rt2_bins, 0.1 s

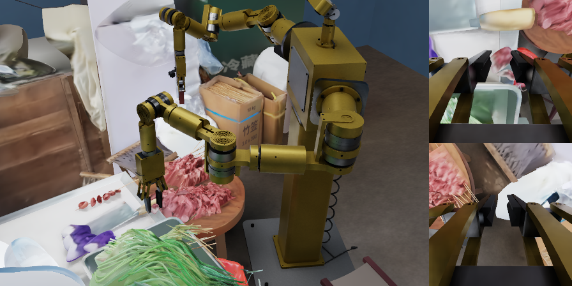R 430 -452 237, 1 2 -100, 5 -100 -2, 19. L 562 238 214, 0 0 -100, -88 -48 0, 29. Camera 497 1558 1369, -9 -82 -56, -99 11 0

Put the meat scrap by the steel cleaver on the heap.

0 128 128 128 128 128 128 203 127 127 133 128 128 128 186
